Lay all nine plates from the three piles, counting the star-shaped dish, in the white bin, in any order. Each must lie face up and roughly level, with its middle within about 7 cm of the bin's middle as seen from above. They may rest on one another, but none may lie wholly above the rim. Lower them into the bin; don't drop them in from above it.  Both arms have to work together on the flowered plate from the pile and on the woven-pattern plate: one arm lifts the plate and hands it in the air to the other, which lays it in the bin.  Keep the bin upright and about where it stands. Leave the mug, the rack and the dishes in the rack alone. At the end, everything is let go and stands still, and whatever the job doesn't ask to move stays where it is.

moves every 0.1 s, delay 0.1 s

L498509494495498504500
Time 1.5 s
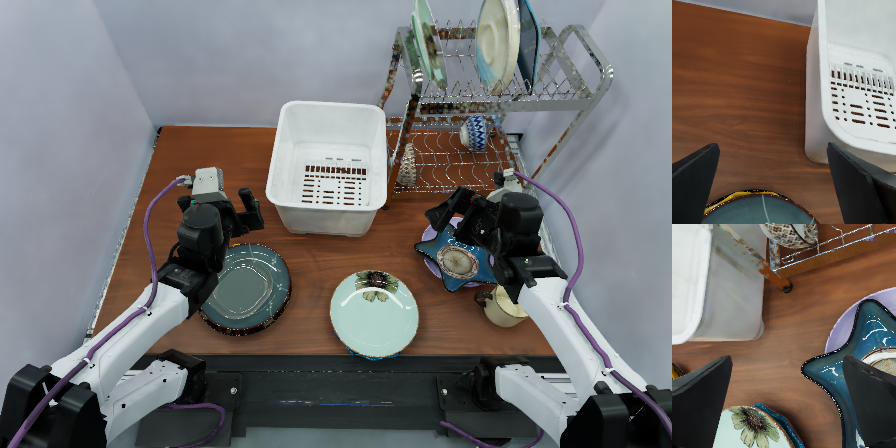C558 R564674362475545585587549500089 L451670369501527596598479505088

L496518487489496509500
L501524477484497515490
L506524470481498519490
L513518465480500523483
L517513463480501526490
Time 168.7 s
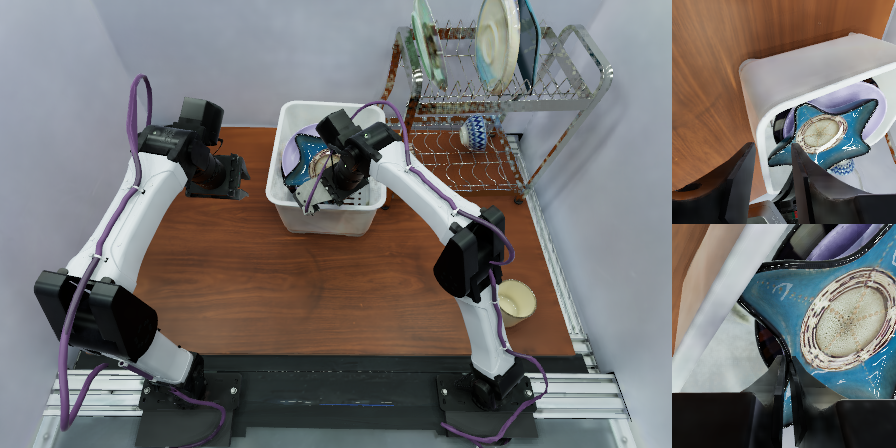C558 R510679387476592530442462572004 L455662372504590542504457590030

R493495505503499507496
R493492505504499510496
R494488504504499512496
R497482502503499513496
R499478502503500515496
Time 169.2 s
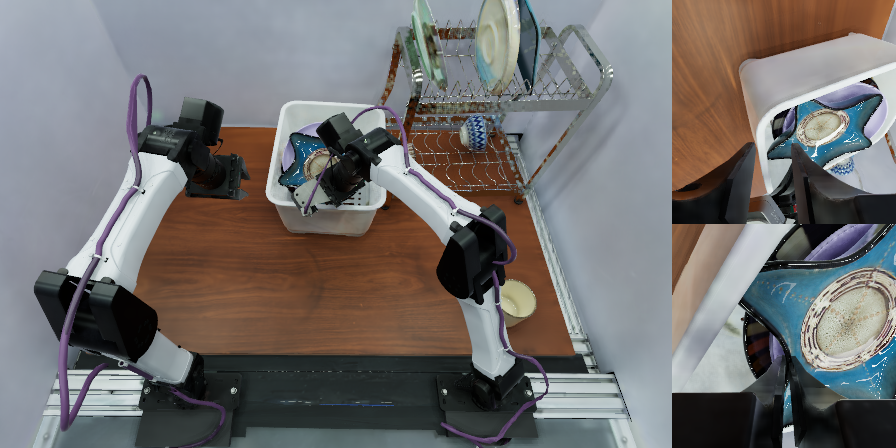C558 R507681388470590531444457570004 L455662372504590542504457590030

R499475502504500516496
R498473501504500517496
R498472500504500517496
R499470500504501518496
R500469500504501517496
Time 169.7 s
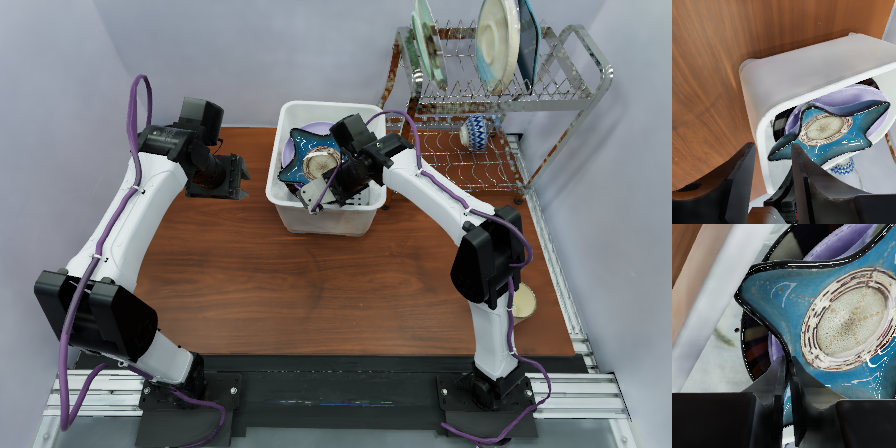C558 R507680389459586531448450569004 L455662372504590542504457590030

R501469500504502516496
R501470500503502514496
R502471500503503512496
R501471500503503510496
R501472500503503508496
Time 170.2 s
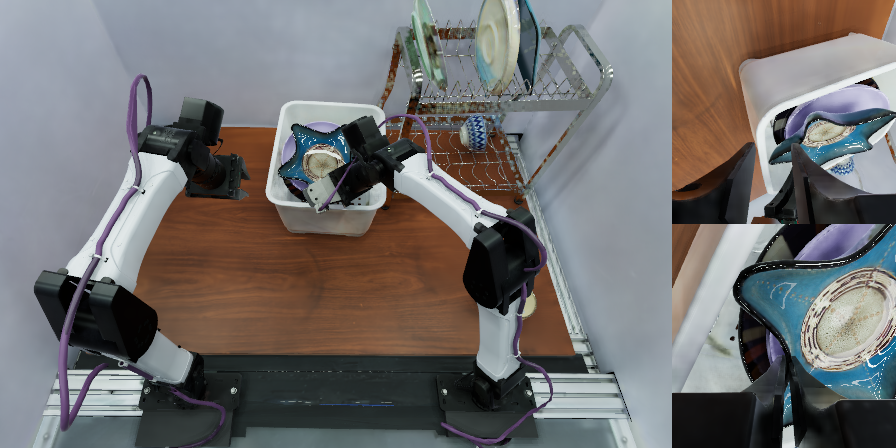C558 R507680388450581532453444568004 L455662372504590542504457590030

R501472500502503507496
R501473500502503507496
R501473500503502507496
R501475500504502505496
R500480500504500503496
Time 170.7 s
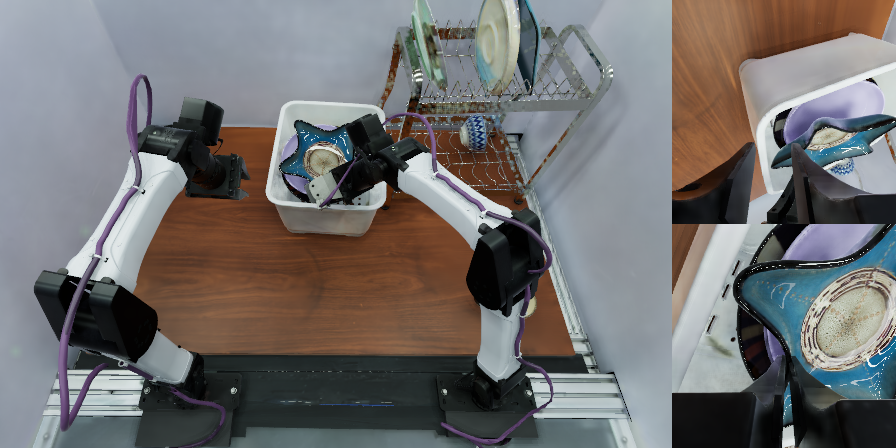C558 R508678388447579532457443570004 L455662372504590542504457590030

R497487502504499502496
R495493503503498501496
R495497503503498500496
R495497503503498500496
R496497503503498500496
R497497504
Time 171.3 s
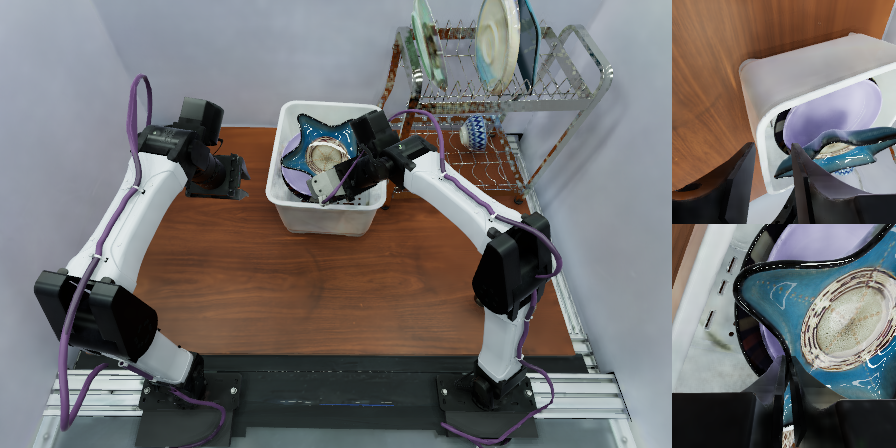C558 R509674387446577534460441570004 L455662372504590542504457590030

R498497505
R498497504
R498497504
R498497504
R498497504
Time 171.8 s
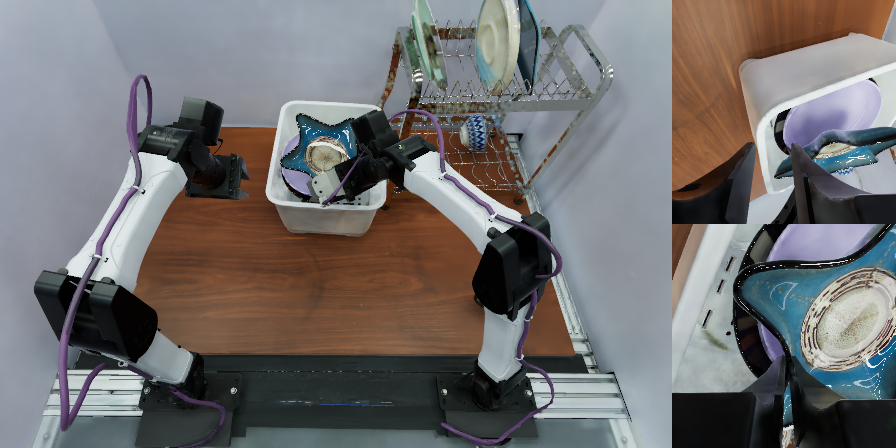C558 R509673388446577534458440569004 L455662372504590542504457590030

R499498503
R499499502
R499499502
hold
hold
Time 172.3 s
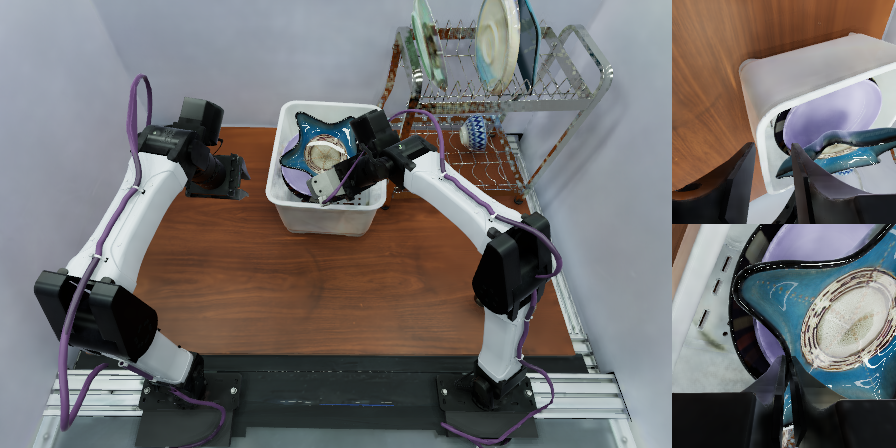C558 R509673388446576535459440568004 L455662372504590542504457590030

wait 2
R500503500
R501503500
R500503500
R503507498497500496496
R506511496496499493496
R507514496495498489496
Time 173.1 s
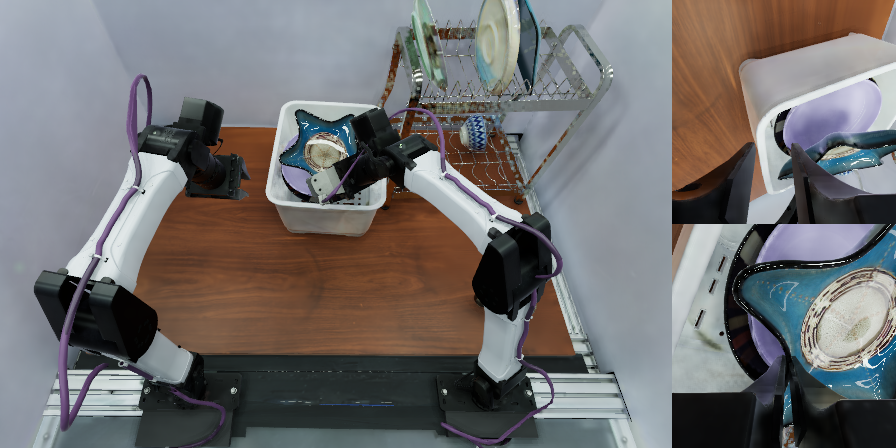C558 R508671389445576535459439568004 L455662372504590542504457590030

R509520495493497485496
R509525494492496483496
R509528492491496481496
R508528489491496482496
R508526487491496482496
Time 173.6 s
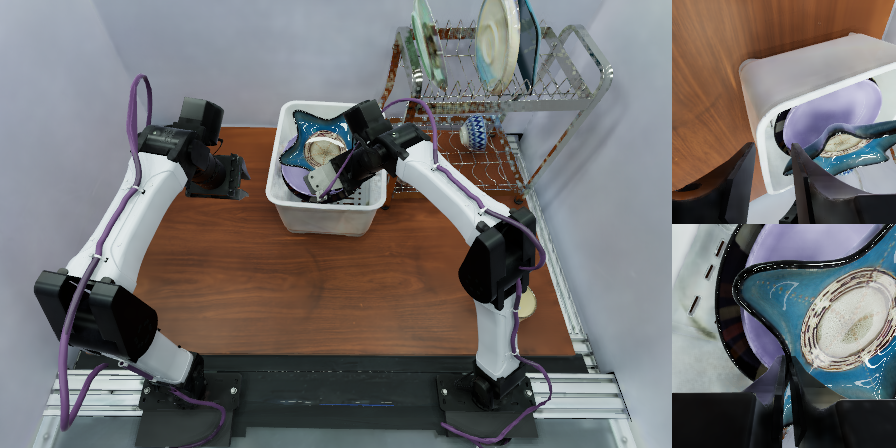C558 R509673392453581533451444567004 L455662372504590542504457590030

R507525488491496484496
R507525489491497486496
R506525490491498488496
R507525490491499489496
R507522488491499491496
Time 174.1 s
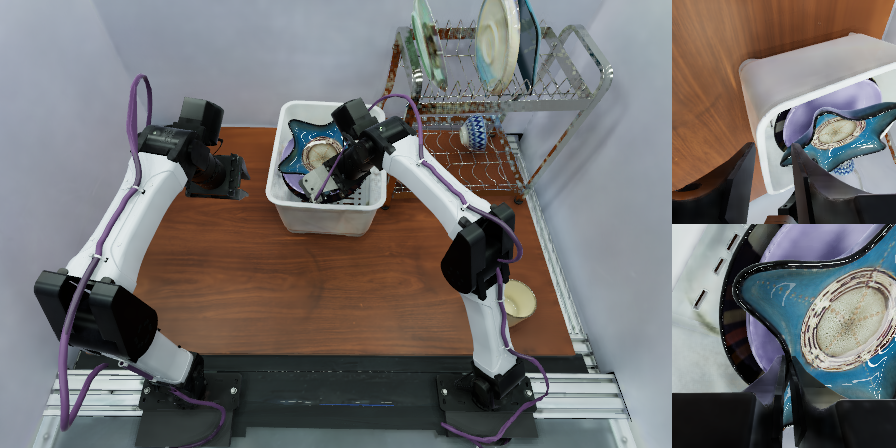C558 R508676393460587529444452567004 L455662372504590542504457590030

R507518487492499492496
R507515486493499493496
R507513486494499493496
R507514487494499494496
R507514487494499494496
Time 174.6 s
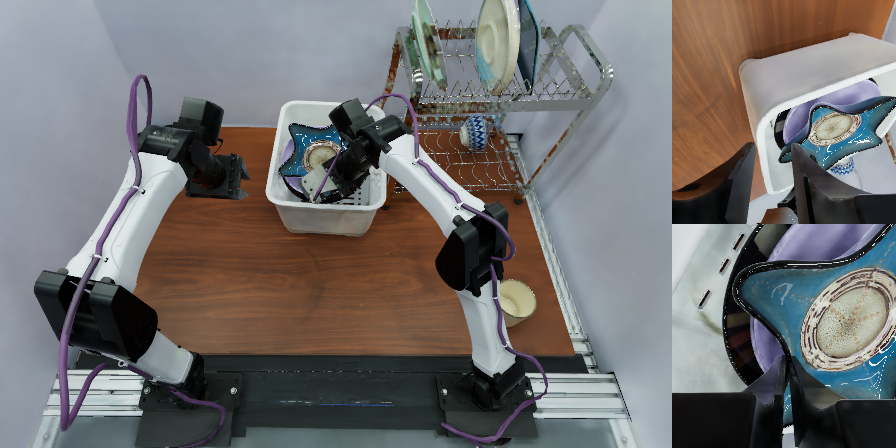C558 R508678393462588527443455568004 L455662372504590542504457590030

R506514488494499494496
R505512490495500495496
R505511492495500496496
R505510494496501497496
R505507496497501498496
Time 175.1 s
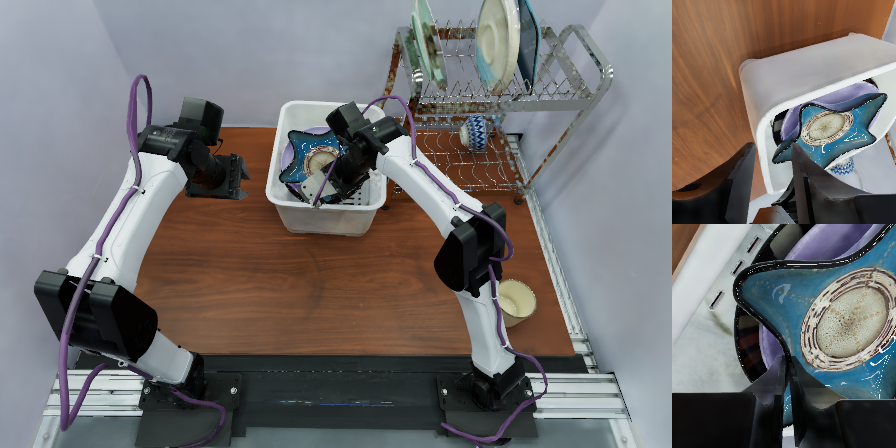C558 R508680390465591524440459568004 L455662372504590542504457590030

R504505498
R504505498
R504505498
R504505498
R504505498
R503505498
R502505497
R502505497
R502505497
R502505498
R502505498
R502504498
R502504498
R502504498
R501502498499501499530
R501501498499501499530
